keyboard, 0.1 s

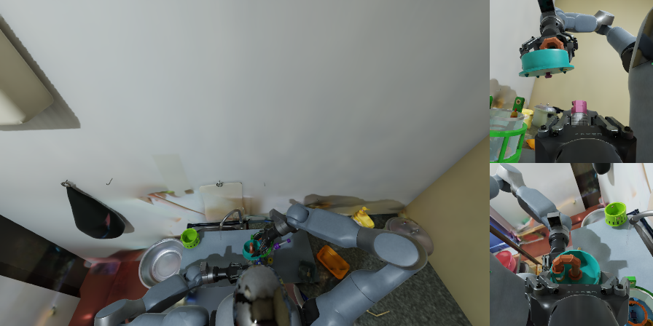R 31 950 340, -66 72 -22, 8 35 93, 86. L 31 1025 262, 98 -20 3, -1 -20 -98, 28. Camera 1313, 0 72 70, 100 1 0

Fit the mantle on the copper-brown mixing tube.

R> x15 L> r6 w2 k1 q1 l4 x2
